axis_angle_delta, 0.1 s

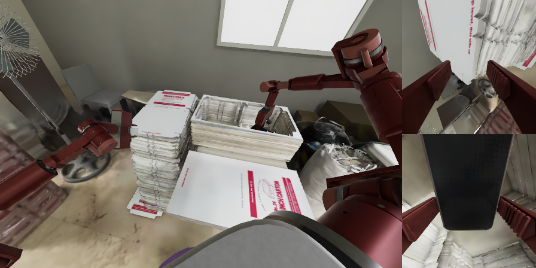R 543 -742 131, -1 0 -100, -34 94 0, 80. L 732 11 219, 65 -35 -67, -59 32 -74, 50. Base. Head -28 40. Camera 91 -24 693, 66 -38 -65, -46 -89 5

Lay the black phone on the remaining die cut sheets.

right position: 0.1 -0.1 5.2; gripper: 7.2
left rotation: 0.38 -0.84 -0.37 0.1; gripper: 4.9
base: 0.0 0.0 0.0
head: 0.0 -0.1
